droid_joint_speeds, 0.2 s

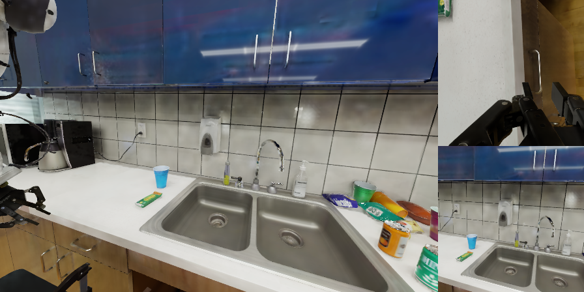R joints 28 23 39 -137 -66 122 36, 267 352 247, 50 -34 -79, -84 4 -54, 30. Camera 16 -326 598, 95 25 -17, 27 -96 6

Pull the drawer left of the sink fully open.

[0.84, 1.00, -0.59, 0.69, -0.50, -0.68, 0.85, 0.67]
